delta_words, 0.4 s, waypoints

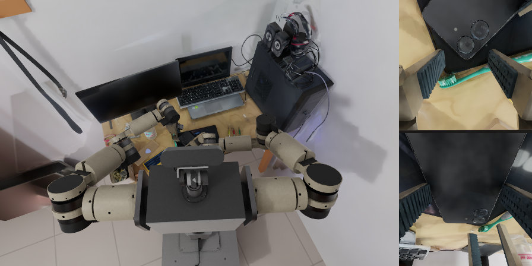R -64 1216 610, -30 89 34, -74 0 -67, 72. L -145 1198 648, 14 99 -1, -5 0 -100, 49. Camera 1236, -1 87 49, 100 2 0

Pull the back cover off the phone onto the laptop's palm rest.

R close 11 L right 1 down 17 near 2 tipaway 0 open 1
